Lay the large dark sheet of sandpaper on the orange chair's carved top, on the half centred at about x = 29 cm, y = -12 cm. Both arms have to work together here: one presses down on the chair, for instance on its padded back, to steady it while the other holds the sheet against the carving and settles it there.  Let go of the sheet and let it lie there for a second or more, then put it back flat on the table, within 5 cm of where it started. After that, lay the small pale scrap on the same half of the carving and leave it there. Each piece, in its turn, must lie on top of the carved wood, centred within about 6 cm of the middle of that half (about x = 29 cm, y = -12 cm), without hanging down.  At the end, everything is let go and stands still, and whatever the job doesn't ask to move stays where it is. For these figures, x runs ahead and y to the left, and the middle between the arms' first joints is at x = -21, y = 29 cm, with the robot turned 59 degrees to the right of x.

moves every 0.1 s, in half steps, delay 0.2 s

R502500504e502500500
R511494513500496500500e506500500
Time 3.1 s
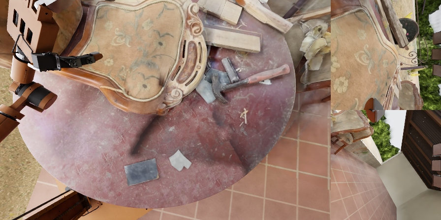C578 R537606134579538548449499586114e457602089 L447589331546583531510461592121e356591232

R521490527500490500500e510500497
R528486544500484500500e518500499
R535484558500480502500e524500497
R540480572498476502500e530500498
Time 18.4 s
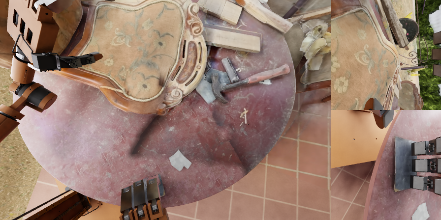C578 R477631195486598486447481417063e490590064 L447589331546583531510461592121e356591232

R502500496
hold
hold
hold
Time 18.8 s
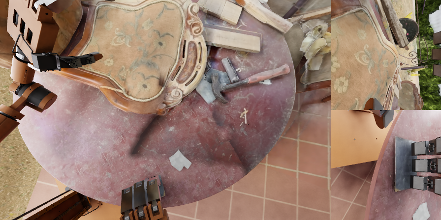C578 R477631195486598486447481417063e490590064 L447589331546583531510461592121e356591232

R502502492
R505502484
R505502482
R505502482
R505502482
R505502482
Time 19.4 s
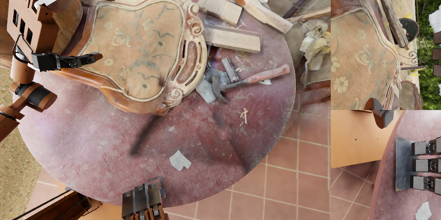C578 R478631192486598486447481417063e490589062 L447589331546583531510461592121e356591232

R503502490
R503502490
R505500488
R505500488
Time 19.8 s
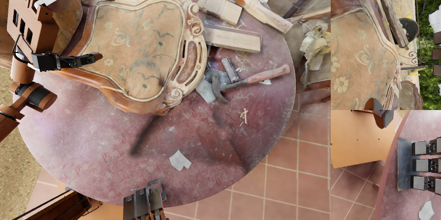C578 R479631189486598486447481417063e489588059 L447589331546583531510461592121e356591232

R503502488
R503502490
R503502490
R502502492
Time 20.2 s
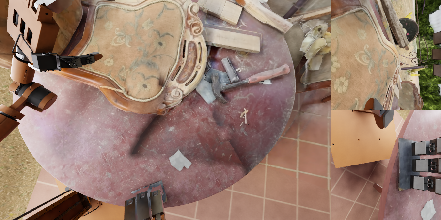C578 R479631187486598486447481417063e489587058 L447589331546583531510461592121e356591232

R502502492
R502502492
R502502492
R502500494
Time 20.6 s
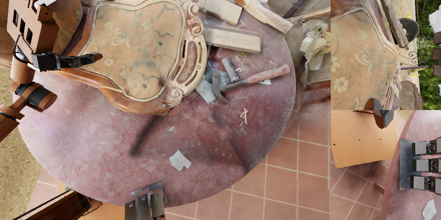C578 R480631185486598486447481417063e488587057 L447589331546583531510461592121e356591232

R502500494
R502502494
R502502496
R502502496
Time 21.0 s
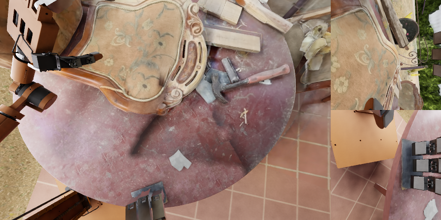C578 R480631184486598486447481417063e488586056 L447589331546583531510461592121e356591232

R502502496
R500502496
R502502494
R502500494
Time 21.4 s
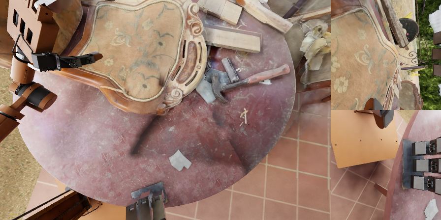C578 R481631183486598486447481417063e488586055 L447589331546583531510461592121e356591232

R502502494
R502502494
R500500496
hold
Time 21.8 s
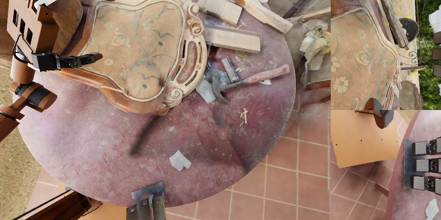C578 R481631182486598486447481417063e488585055 L447589331546583531510461592121e356591232

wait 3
R500492500
R500482502
R497478512504498500500
R495480520508498500500
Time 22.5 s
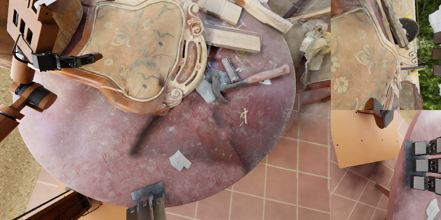C578 R481631182486598486447480417063e488585054 L447589331546583531510461592121e356591232

R493488524508498502500
R493498526506498502500
R490500528506496502500
R490500528506496502500
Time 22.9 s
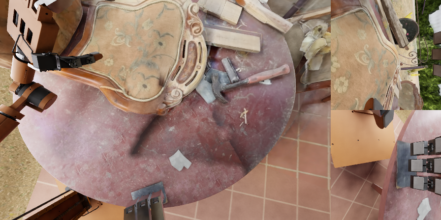C578 R480628185485598490448483416063e488586056 L447589331546583531510461592121e356591232

R490500528506498502500
R493500520
R493500520504498502500
R493500526506498502500
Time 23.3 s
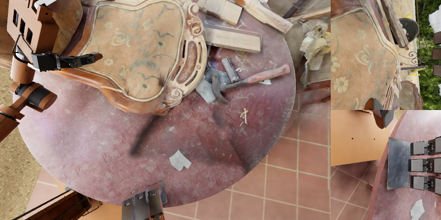C578 R478628191484599493450486415063e488590062 L447589331546583531510461592121e356591232

R492502528506498502500
R493502522
R493504518492498498500
R493508516484498493500
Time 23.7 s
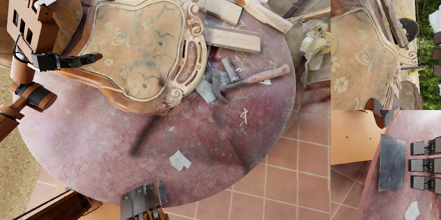C578 R477629196483598496451488413063e488592066 L447589331546583531510461592121e356591232

R499508510486500493500
R502504506492500496500
R502508504494500496500
R500512502
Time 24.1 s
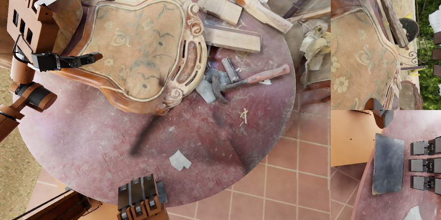C578 R476630198485598488452482414063e492592069 L447589331546583531510461592121e356591232

R500510500
R500506500
R502502494
R503500486
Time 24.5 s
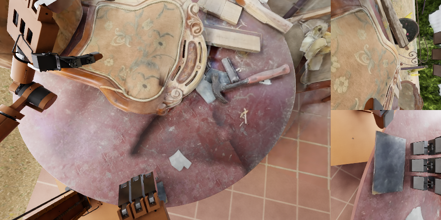C578 R476631199487598486452481414063e493592069 L447589331546583531510461592121e356591232

R503500482
R503500482
R503500490
R503500490
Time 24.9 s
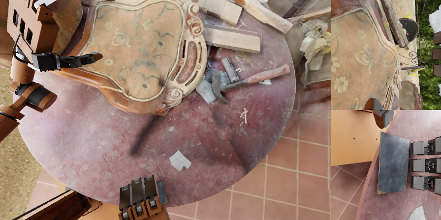C578 R477632196487598486452481415063e492591068 L447589331546583531510461592121e356591232

R503500488
R503500488
R503500490
R503500490
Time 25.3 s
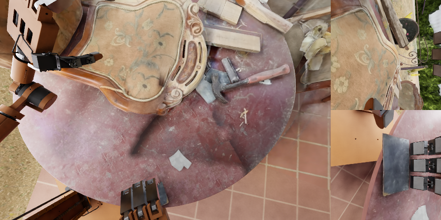C578 R477632194487598486452481415063e492590066 L447589331546583531510461592121e356591232

R501500490
R500500492
R500500492
R500500494
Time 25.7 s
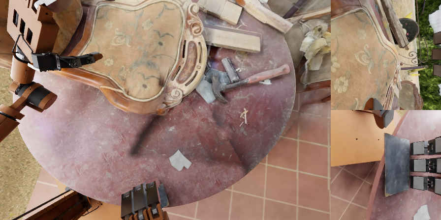C578 R478632192487598486451482415063e492590064 L447589331546583531510461592121e356591232

R502500494
R500500494
R500500496
R500500496
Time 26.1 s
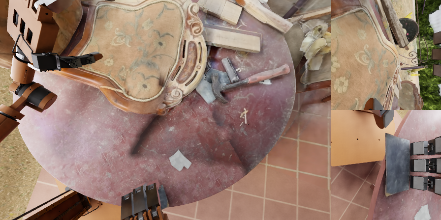C578 R478632191487598486452482414063e491589063 L447589331546583531510461592121e356591232

R500500496
R500500496
R500500494
R502500494
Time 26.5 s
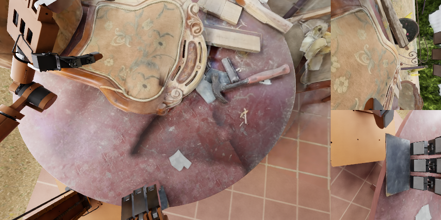C578 R478632190487598486452482414063e491589062 L447589331546583531510461592121e356591232

R500500496
R500500496
R502500494
R500500494
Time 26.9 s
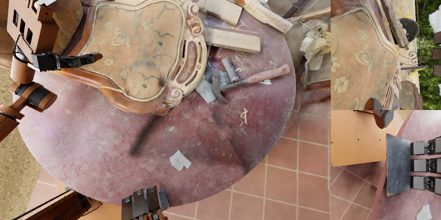C578 R478632189487598486452482414063e491588061 L447589331546583531510461592121e356591232

hold
hold
hold
hold
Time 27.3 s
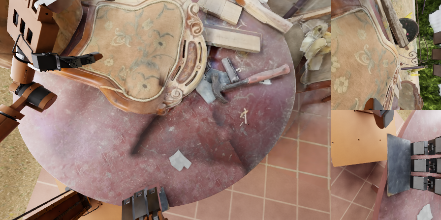C578 R478632188487598486452482414063e491588061 L447589331546583531510461592121e356591232

hold
R498496508
R495492516
R495474512506508500509
R500458504514514501509
R500472498514520501500
R502494496510526499500
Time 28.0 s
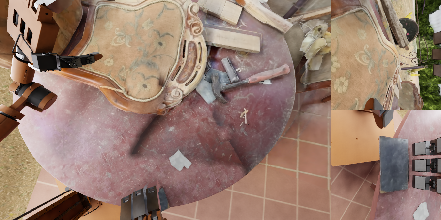C578 R478628190487599489449484416071e489588060 L447589331546583531510461592121e356591232

R508500494508526498505
R512502493508526498505
R510502493506522498500
R512502493506518500500
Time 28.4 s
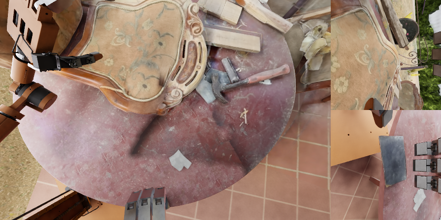C578 R480627189489599499434492426075e476587053 L447589331546583531510461592121e356591232

R508502494506514500500
R508500494504512500500
R508500494502510500505
R508502496502508500505
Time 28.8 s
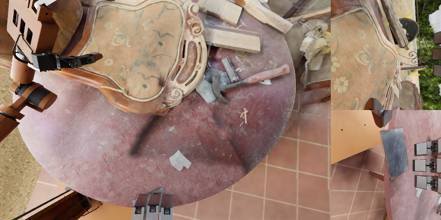C578 R483627188490599505425496434075e466587051 L447589331546583531510461592121e356591232

R506502498502506500500
R508502496502506500500
R506500496502506500500
R504500498502506500500
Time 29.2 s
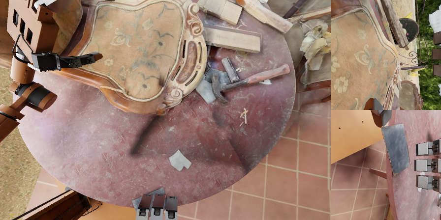C578 R484627187491599507421497439079e461587051 L447589331546583531510461592121e356591232

R504500498
R504500498502504500500
R506500498
R504502498502504500500
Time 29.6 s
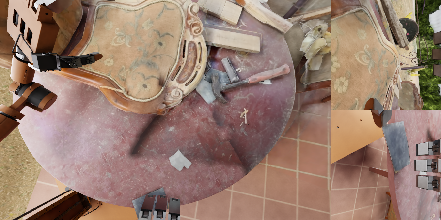C578 R486627186492599509419498442080e458587051 L447589331546583531510461592121e356591232

hold
R502500500
R504500500500504500500
R504500498
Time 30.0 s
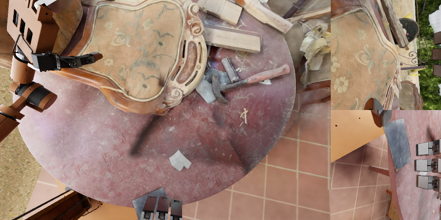C578 R486628186492599510418499443079e455587051 L447589331546583531510461592121e356591232

R504500498502502500500
R506500498502504500500
R504500498
R504502498
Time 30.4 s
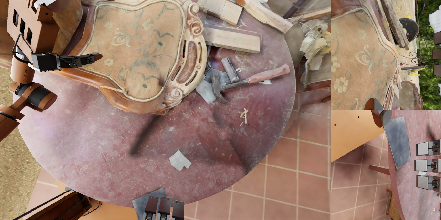C578 R487628186493599511416500445079e454587051 L447589331546583531510461592121e356591232

R504500500502502500500
hold
hold
hold
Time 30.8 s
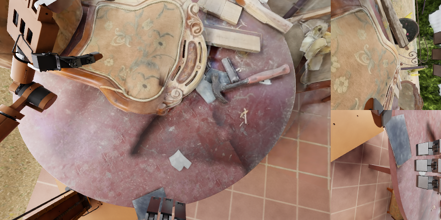C578 R488628185493599512415500447079e452587052 L447589331546583531510461592121e356591232

hold
R498502498502502498500
R496504498506504496500
R494510496512508495495
R490514493518510493495
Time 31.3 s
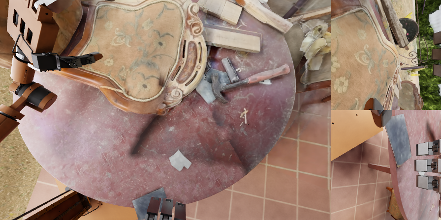C578 R488628185494599513415502448080e450587053 L447589331546583531510461592121e356591232

R490514493521512491500
R486512497523512489500
R488516495523512487495
R488518495521510487495
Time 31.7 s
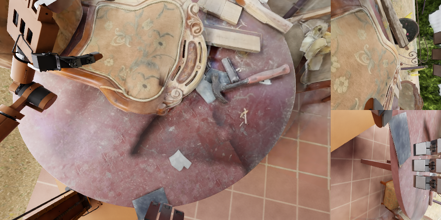C578 R486631184503597526412515455074e439588059 L447589331546583531510461592121e356591232

R492514498510504493500
R492508500513504491500
R496514498517508487500
R496508498512506493500
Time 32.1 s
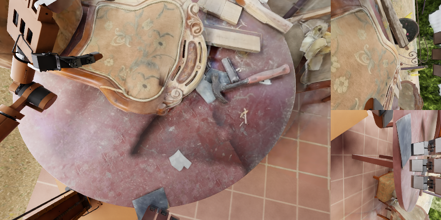C578 R484635183513592537411527464068e434590066 L447589331546583531510461592121e356591232

R498502502510504493500
R500502504513506489500
R499500510508504492500
R499498514
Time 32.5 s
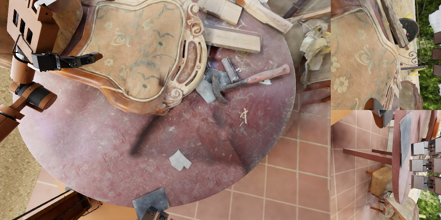C578 R484637183521587545412537471068e434592072 L447589331546583531510461592121e356591232

R501498514
R501498512
R501498510
R501498510
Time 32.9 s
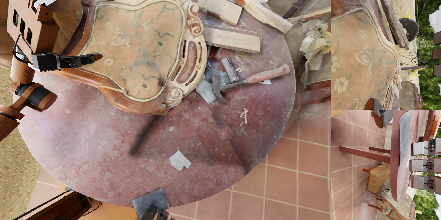C578 R484637185524585547412539473068e435594075 L447589331546583531510461592121e356591232

R502500508
R502500508
R502500506
R502500506
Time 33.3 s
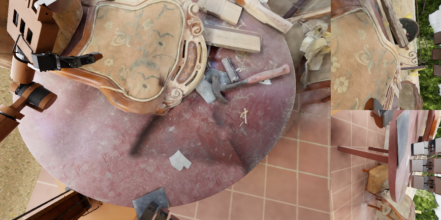C578 R485636187524585547412539473068e435594076 L447589331546583531510461592121e356591232

R500498506
hold
R500500502
R502500504
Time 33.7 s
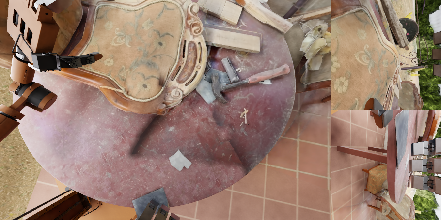C578 R485636188524585547412539473068e435594077 L447589331546583531510461592121e356591232

R500500504
R500500504
R502500506
R502500506
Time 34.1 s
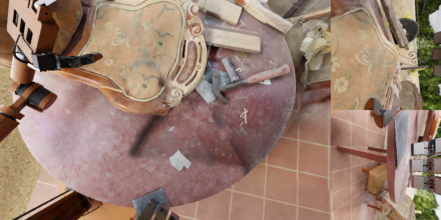C578 R485636189524585547412539473068e435595077 L447589331546583531510461592121e356591232

R502498504
R500498504
R500500504
R502500504
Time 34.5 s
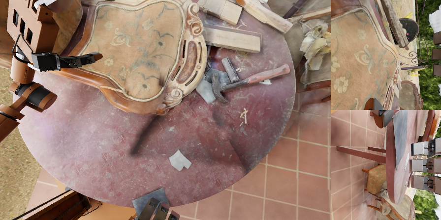C578 R485636190524585547412539473068e435595078 L447589331546583531510461592121e356591232

hold
hold
hold
hold
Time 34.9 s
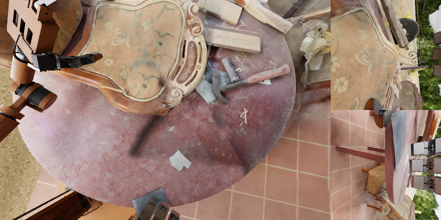C578 R485636191524585547412539473068e436595078 L447589331546583531510461592121e356591232

hold
R500496500500500500493
R500494500500500500493
R500496500500500502492
R500498500500500500490
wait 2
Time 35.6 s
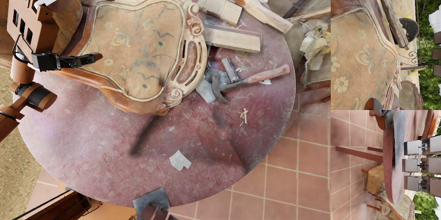C578 R485635191524585547412539473050e435595078 L447589331546583531510461592121e356591232

hold
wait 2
R500500500500500500489
R500500500500500500489
hold
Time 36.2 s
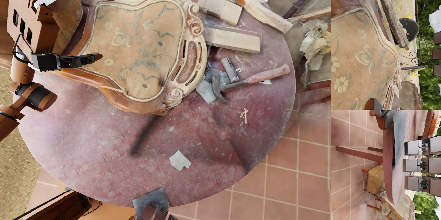C578 R485635191524585547412539473044e435595078 L447589331546583531510461592121e356591232

hold
hold
hold
hold
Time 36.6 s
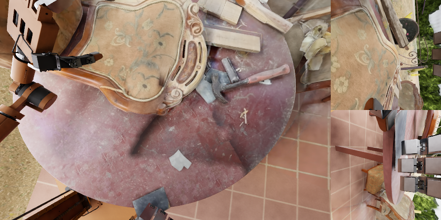C578 R485635191524585547412539473039e435595078 L447589331546583531510461592121e356591232

R500500500500500500488
R498500500500500500488
hold
hold
hold
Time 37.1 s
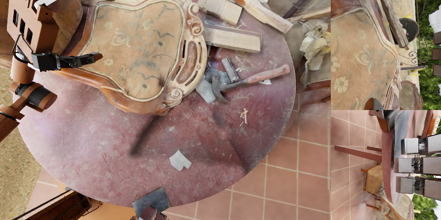C578 R485634191524585547412540473027e435595078 L447589331546583531510461592121e356591232

hold
hold
R500500500500500500489
R500500500500500500489
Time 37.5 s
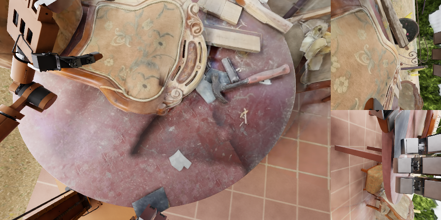C578 R485634191524585547412540473026e435595078 L447589331546583531510461592121e356591232

hold
hold
hold
hold
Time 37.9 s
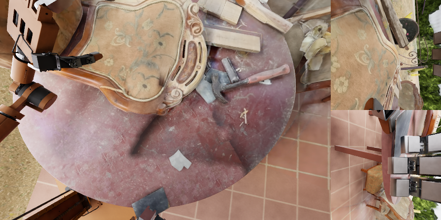C578 R485634191524585547412540473014e435595078 L447589331546583531510461592121e356591232

hold
R500500500500500500487
R500500500500500500487
hold
